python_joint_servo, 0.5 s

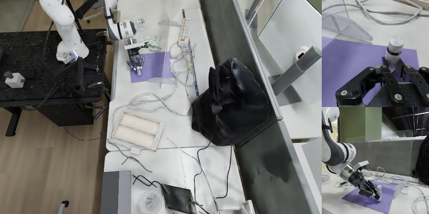R joints 38 40 -35 -140 -89 146 -7, 423 -164 33, 21 -81 -54, -97 -25 1, 23. Camera 522 -1002 1092, 3 46 -89, 100 -6 1
arm.servo_j([0.669, 0.706, -0.609, -2.438, -1.548, 2.540, -0.116])
arm.gripper.move(0.023)

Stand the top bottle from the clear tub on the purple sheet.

arm.servo_j([0.661, 0.725, -0.594, -2.425, -1.537, 2.538, -0.112])
arm.gripper.move(0.000)
